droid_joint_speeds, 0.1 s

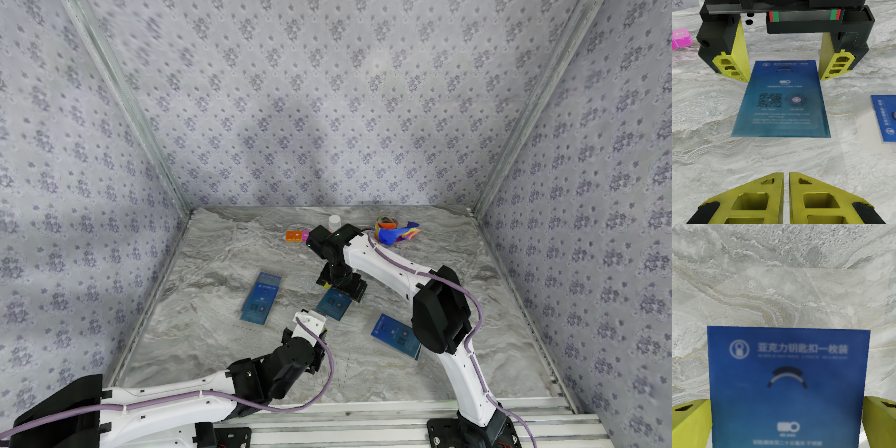R joints 42 128 115 -75 4 71, 336 -16 81, 7 -4 -100, -48 -88 0, 75. L joints -66 67 24 12 -32 -17, 216 48 120, 78 -44 -45, -49 -87 -1, 0. Camera -76 25 811, 68 -3 -73, -3 -100 1

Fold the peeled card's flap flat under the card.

[0.00, 0.00, 0.02, -0.01, 0.00, 0.00, 0.30, 0.08, 0.10, 0.04, 0.08, 0.09, 0.04, 1.00]
